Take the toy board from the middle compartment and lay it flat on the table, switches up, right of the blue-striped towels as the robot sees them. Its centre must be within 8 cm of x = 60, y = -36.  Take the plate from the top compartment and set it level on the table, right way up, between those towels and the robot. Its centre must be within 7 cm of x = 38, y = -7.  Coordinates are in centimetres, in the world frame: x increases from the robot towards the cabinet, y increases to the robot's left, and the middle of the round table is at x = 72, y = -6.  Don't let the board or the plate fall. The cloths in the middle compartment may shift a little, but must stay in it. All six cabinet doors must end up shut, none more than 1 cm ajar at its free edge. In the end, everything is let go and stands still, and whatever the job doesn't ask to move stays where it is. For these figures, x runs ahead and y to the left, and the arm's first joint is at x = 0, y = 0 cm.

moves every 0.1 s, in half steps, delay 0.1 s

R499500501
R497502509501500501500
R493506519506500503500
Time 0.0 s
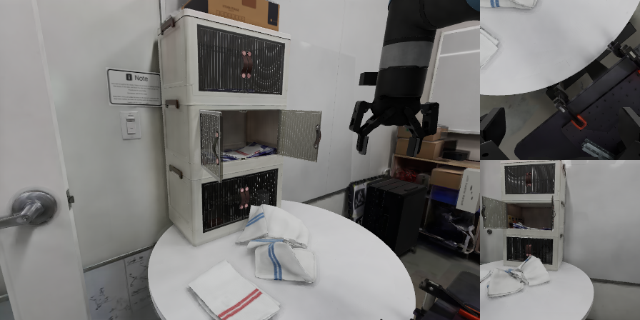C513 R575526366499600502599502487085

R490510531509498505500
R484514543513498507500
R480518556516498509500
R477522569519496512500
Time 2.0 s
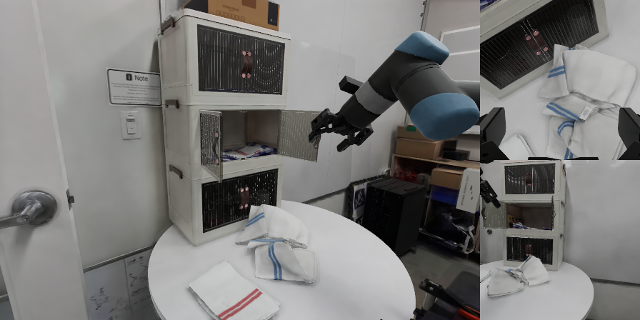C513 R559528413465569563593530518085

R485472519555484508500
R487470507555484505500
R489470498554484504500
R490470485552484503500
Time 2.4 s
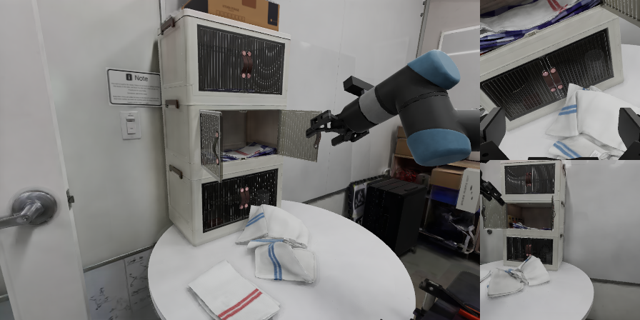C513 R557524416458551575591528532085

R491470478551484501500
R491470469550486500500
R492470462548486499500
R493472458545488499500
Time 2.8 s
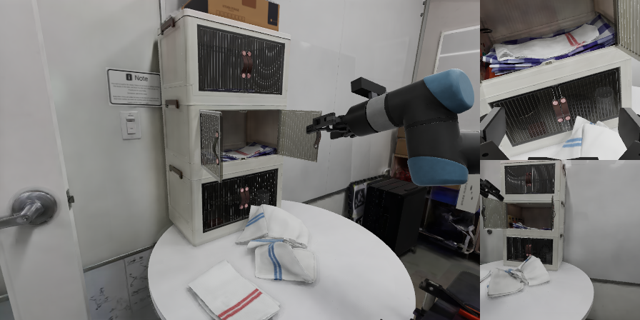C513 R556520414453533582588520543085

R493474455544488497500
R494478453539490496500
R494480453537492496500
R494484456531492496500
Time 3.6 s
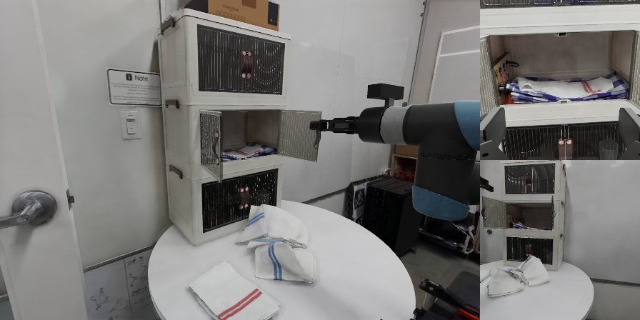C513 R554513404446507584584503554085

R500500486507498498500
R500502492
R500504494
R500506497
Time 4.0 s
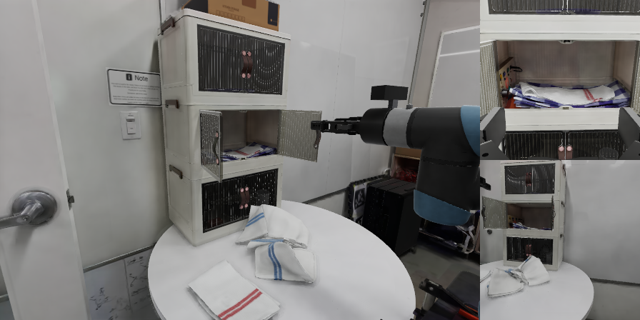C513 R554512402446504584584500555085

R501506499
R501506499
R500504500
hold
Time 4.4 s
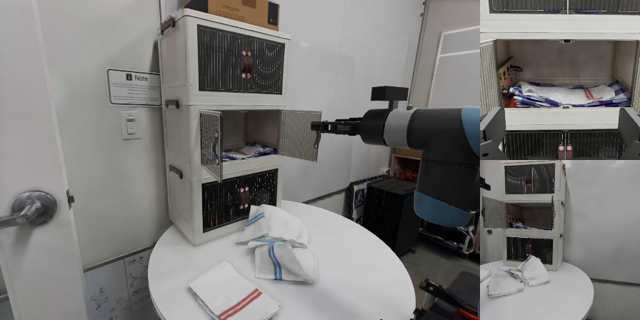C513 R554513402446504584584500555085

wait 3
R499498504499500501500
R492498514495498506500
R483496530489494514500
R472494550482492522500
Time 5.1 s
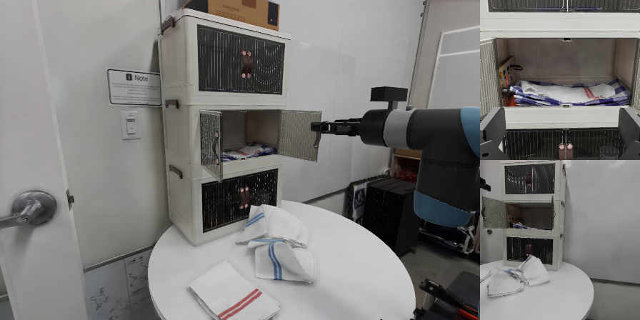C513 R554513403445505584584501555085

R457492572474488530500
R443492592466484539500
R430494610456480547500
R417496623449478554500
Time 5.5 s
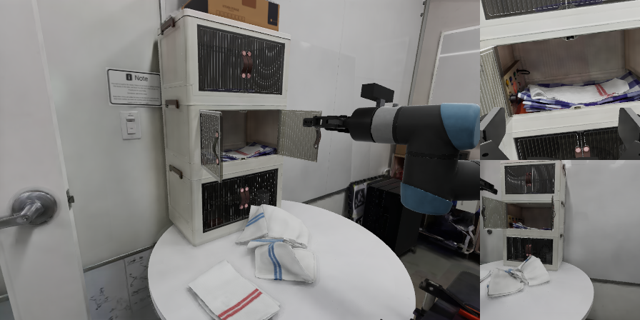C513 R549513410441506581580516557085

R405500633441476557500
R392506640435476560500
R381512644428476562500
R371518642423476562500
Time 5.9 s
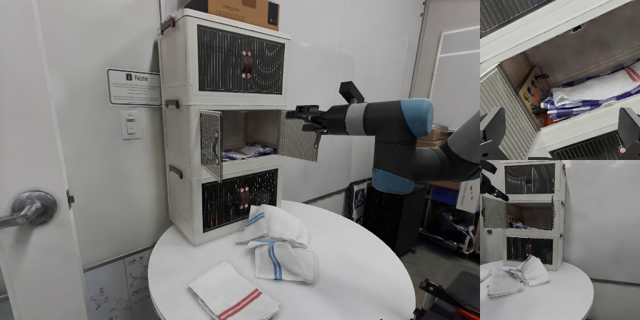C513 R539513426432510573567547557085

R364524638420476562500
R357530632416476561500
R354536623414476556500
R353542612412478552500
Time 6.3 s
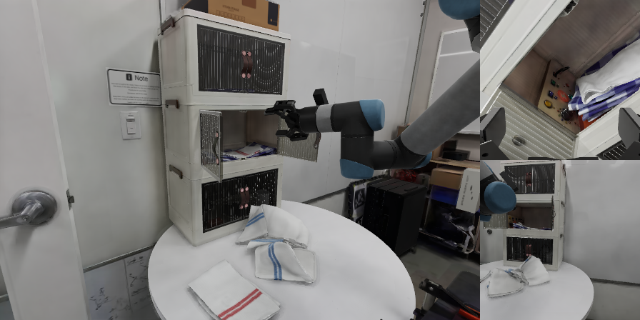C513 R525515441423513563549575544085

R356546601414478548500
R361548589416480545500
R369548575422482539500
R379546562426484535500
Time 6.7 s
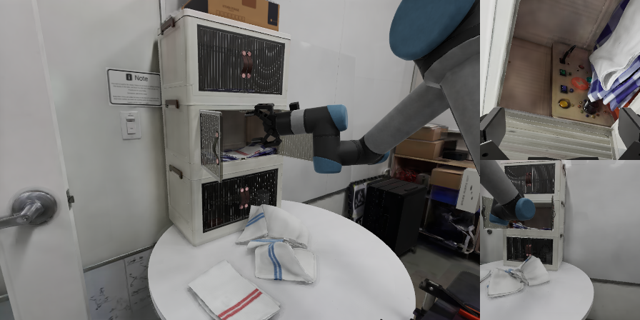C513 R506521456414516549525596513085

R393544550434486529500
R406538538443488523500
R424532528454490517500
R445522520466492512500
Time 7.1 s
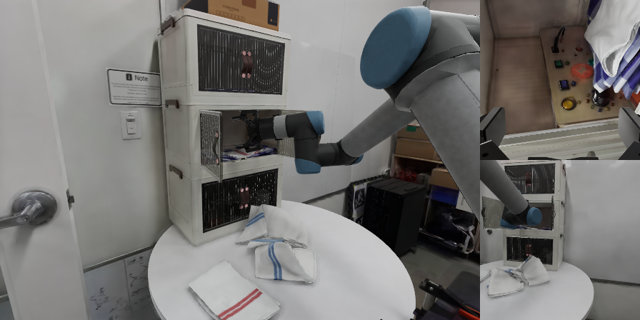C513 R493527463409517539512598486085

R464514512479496508500
R478508506487498505500
R489504503494498503500
R493500502
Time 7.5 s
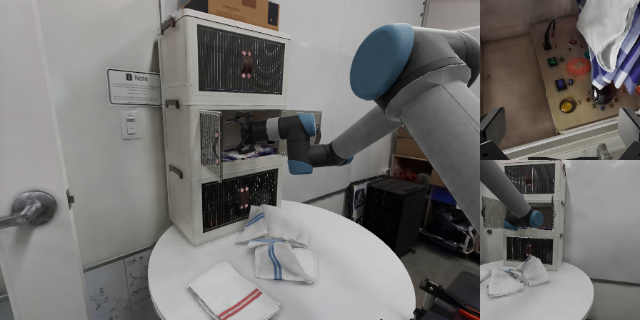C513 R488529465408517535509597476085

hold
hold
hold
hold
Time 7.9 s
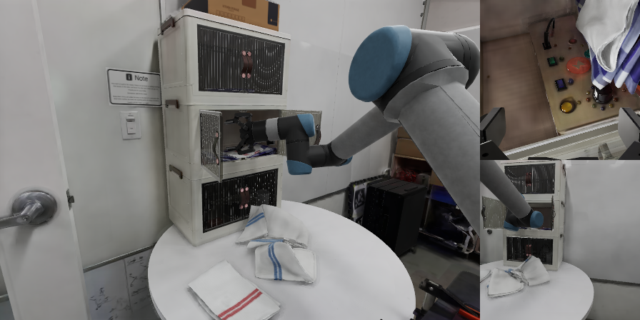C513 R487529465408517534509596475085

hold
hold
hold
R490500505500500500479
R479500511501498501479
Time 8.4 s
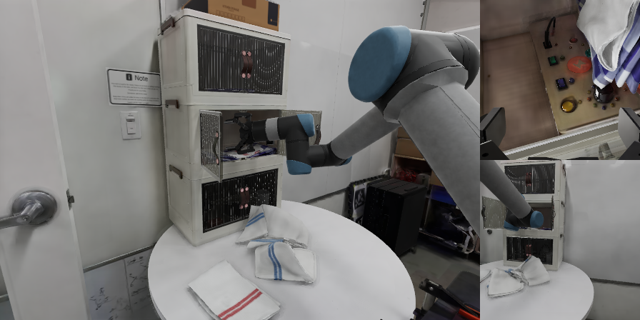C513 R487529465408517534508596475085

R471498516500498503479
R468498519
R464498521500496503468
R462498522502496504479
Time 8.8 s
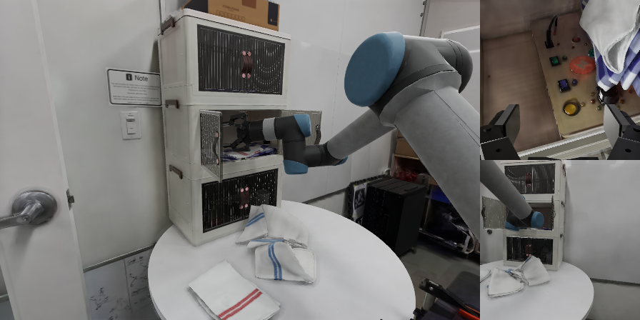C513 R484529466407516533508597475064

R460498522502496504479
R464498521502496504479
R461498521502496504468
R461498521502496504479
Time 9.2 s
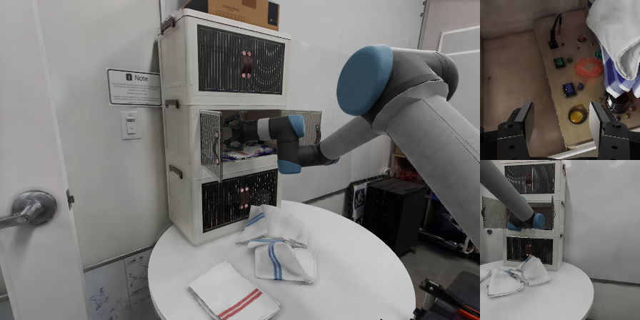C513 R479528469406514532507597476043

R460498522502496504479
R462498520500496503479
R461498521500496503468
R460496520500496503479
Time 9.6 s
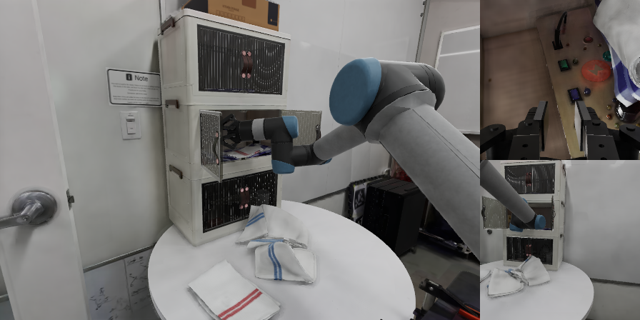C513 R475528472406513530505597476022

R458496521502496504479
R458494521502494504479
R458492515501494501489
R456490511501492501500
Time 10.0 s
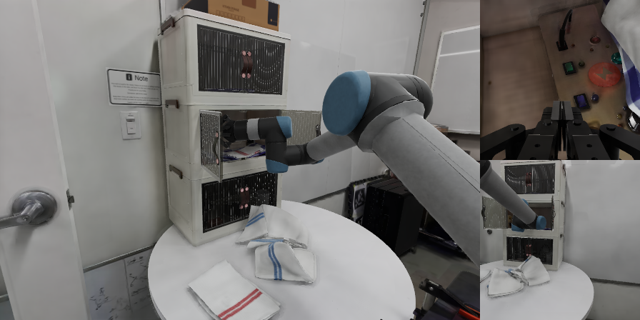C513 R470528474405511528504597477001

R455486507500490500500
R455486504500490500500
R453484503500490500499
R453484503500490500499
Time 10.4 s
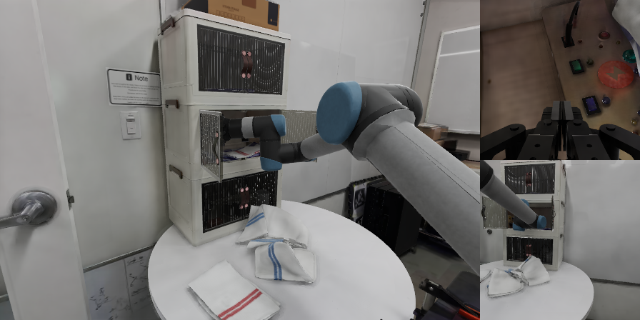C513 R464526475404511525505597477001

R453484503500490500499
R463486501500492500499
R464492494500492497499
R464498488500492494499
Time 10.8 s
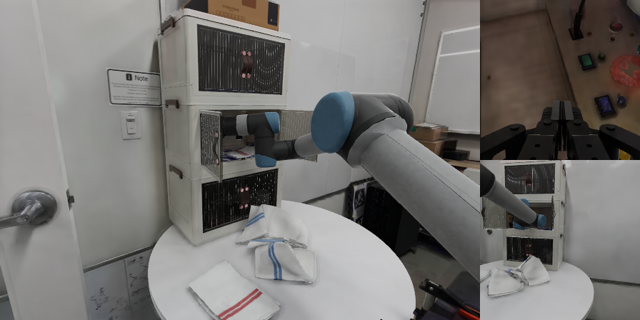C513 R459524475403511521506597477001

R461502483500492492499
R458504480500492489499
R467504483500494492499
R480506489500496492499
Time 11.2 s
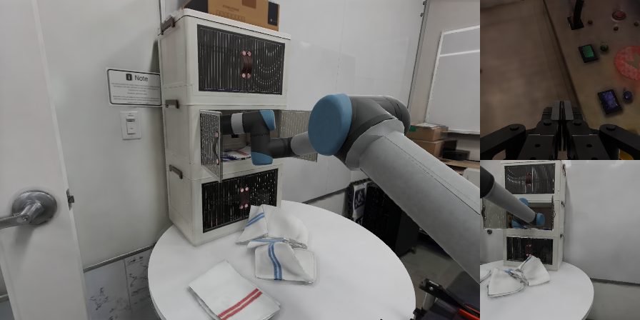C513 R454525474403514518510597477001

R491506495500498494499
R506506503501504496499
R516506509500508497499
R523506513500512497499
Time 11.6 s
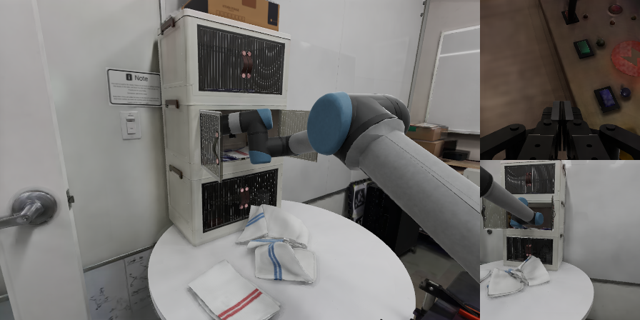C513 R453525473403516517512596477001

R529508516500514497499
R532508519499516499499
R533510520499518499499
R535512522499518499499
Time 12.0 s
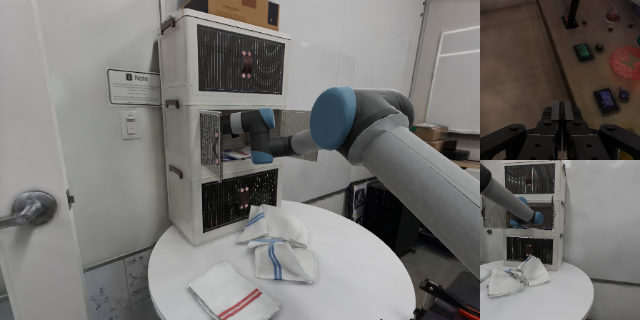C513 R455525474404517521512596477001

R535514522498520496499
R535516522498520496499
R535518522497520494499
R535520522497518494499
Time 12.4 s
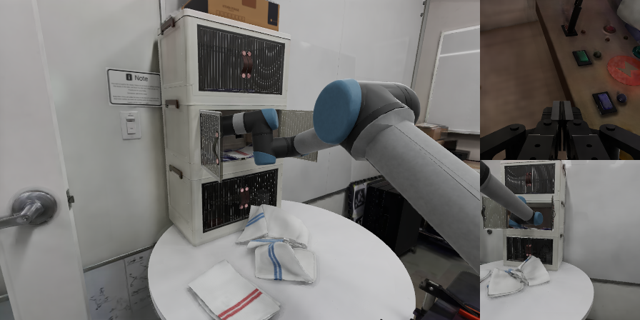C513 R459526476406518529511596476001

R535522522497518494499
R533522520497516494499
R533524520496516493499
R532524519494514495499
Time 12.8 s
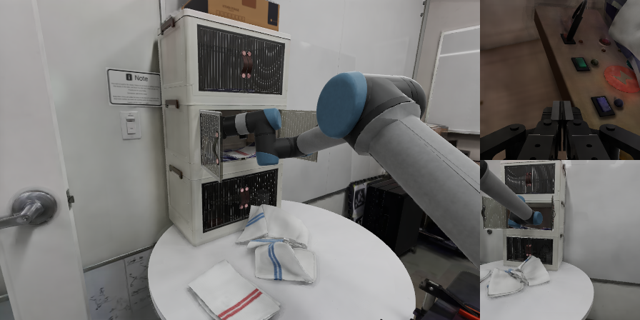C513 R463527479409519535511596475001

R532524519494514495499
R524518515496510496499
R523516513496510496499
R522516512498508496499
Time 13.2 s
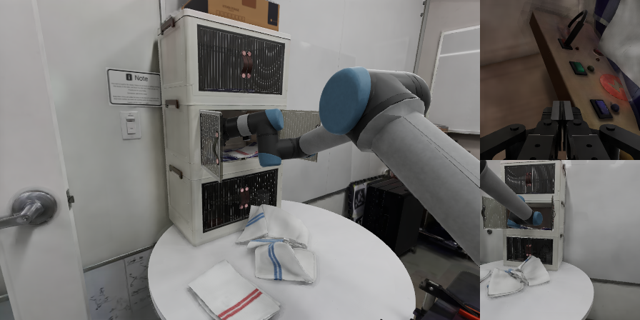C513 R466529481411522540511595472001

R522516512498508496499
R522516512498508496499
R520516511498508496499
R519516509497506497499
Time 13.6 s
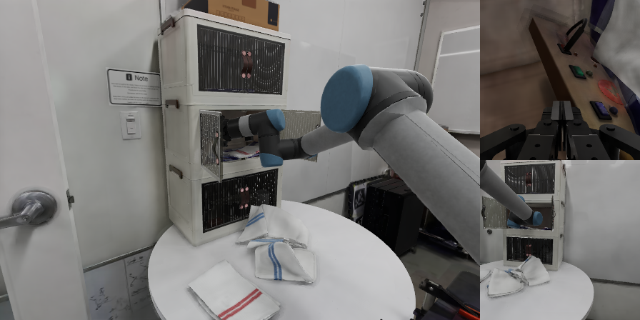C513 R468530482413523543511595472001

R517514508497506497499
R514514508497506497499
R514512508497506497499
R513512507497506497499
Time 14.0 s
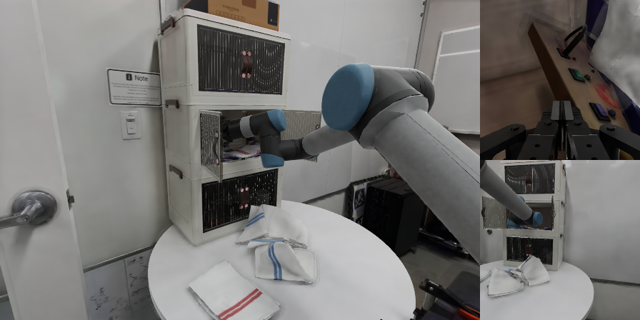C513 R470532483414524544512595471001

R513510507
R513510507
R511510505
R510508504499504499499
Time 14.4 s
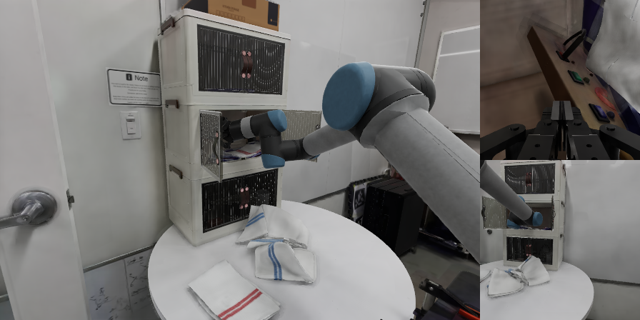C513 R471533484415525546512595470001

R510508504
R510508504
R510508504500504497499
R510508504
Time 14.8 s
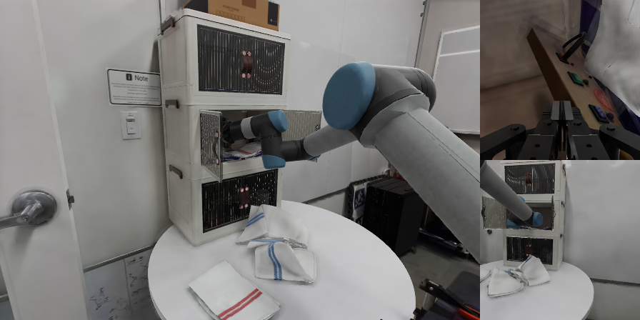C513 R471533484415526546512595470001

R510508504
R510508504497504497499
R510508504
R510508504
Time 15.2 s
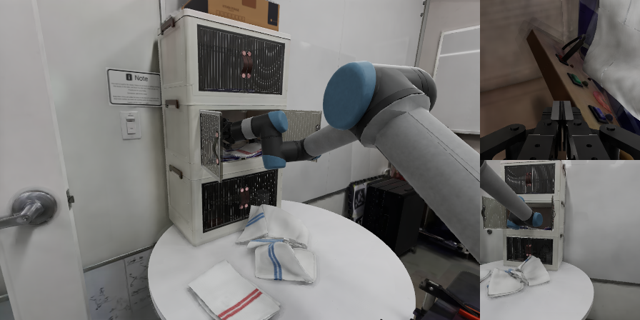C513 R472534485416526547512594469001

R510506504499504499499
R509506503
R506504503
R506504503
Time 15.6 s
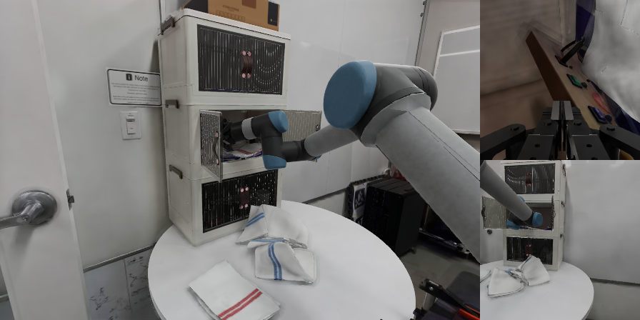C513 R473534485417527548512594469001

R504502501
R504502501
R504502501
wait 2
R518484490508504497499
R533466476517508494499
R539468468525508488499
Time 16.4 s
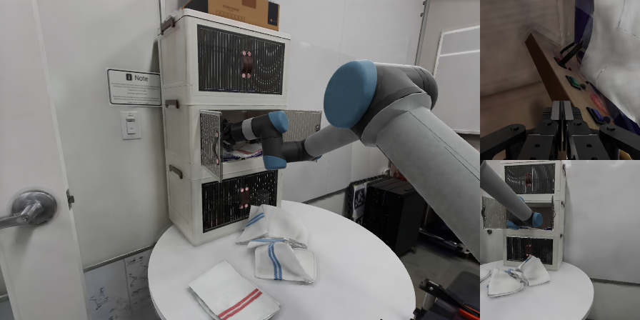C513 R474535485417527549512594469001

R543472463529506484499
R541480462532504478499
R530486471525502482499
R526492470528500479514
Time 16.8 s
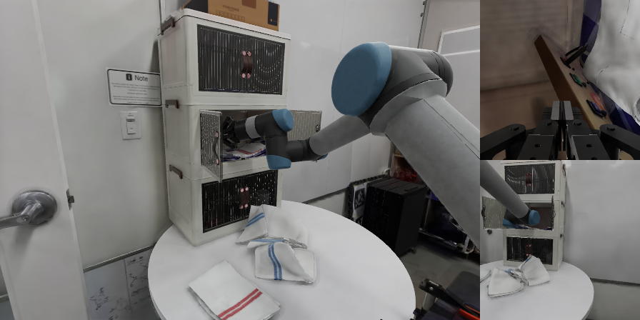C513 R478532481420526554518596479001

R523496467529498478500
R522498468529496478500
R520500464535494475511
R517502461537492472500
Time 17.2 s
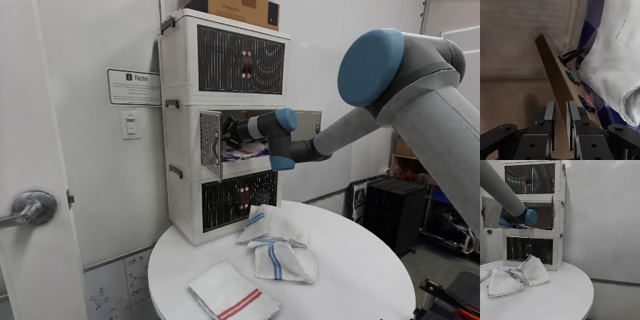C513 R481532478422527557526596490013

R512502467532494475500
R509504467533492474505
R508504469533492474507
R506504470532492475508
